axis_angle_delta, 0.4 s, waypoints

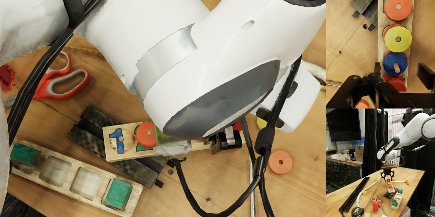R 620 -84 51, -14 1 -99, 65 75 -9, 54. Camera 461 -134 677, 20 17 -96, 64 -76 0

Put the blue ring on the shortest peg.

position: -0.6 0.0 -0.6; rotation: -0.52 -0.78 0.34 1.4; gripper: 5.4
